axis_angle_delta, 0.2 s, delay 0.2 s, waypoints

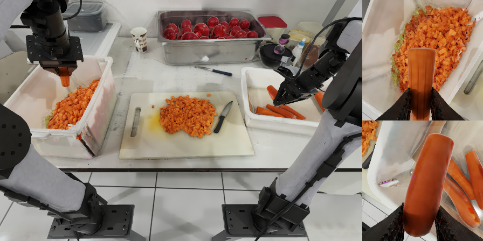R 332 -340 125, 6 37 -93, 36 -87 -32, 34. L 312 302 261, 23 34 -91, 40 -89 -23, 23. Camera -82 -2 562, 61 -1 -79, -1 -100 1

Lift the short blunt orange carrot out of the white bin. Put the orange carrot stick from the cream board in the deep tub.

right position: 0.0 7.7 3.1; rotation: 0.61 -0.12 -0.79 13.9; gripper: 0.0
left position: 1.9 6.4 0.8; rotation: 0.18 0.41 -0.90 15.4; gripper: 0.0
